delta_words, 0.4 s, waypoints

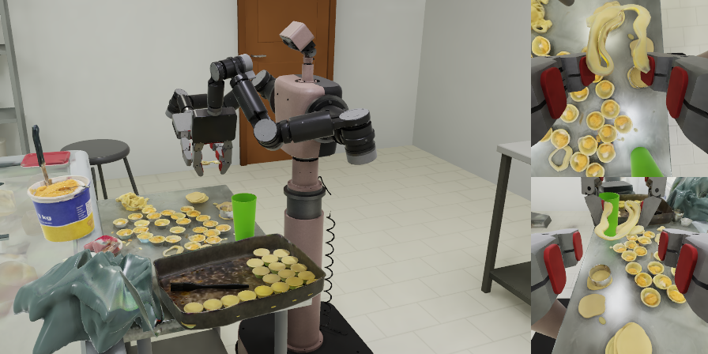R -220 642 1948, 32 41 -86, -94 2 -34, 105. L -193 658 1864, -11 91 40, 97 1 25, 56. Base. Camera 845, 0 34 94, 100 0 0

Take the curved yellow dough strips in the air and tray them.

R right 0 open 1 L left 2 up 5 near 2 tipaway 0 close 1 B500500500
